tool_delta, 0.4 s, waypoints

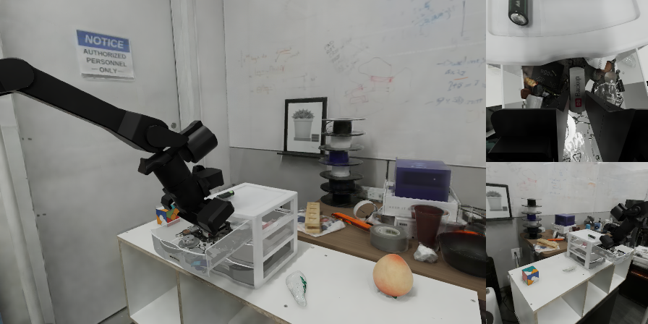R -83 249 531, 34 88 32, 69 0 -73, 15. Camera 390, -1 19 98, 100 4 0

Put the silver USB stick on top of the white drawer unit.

R528502442503508495485
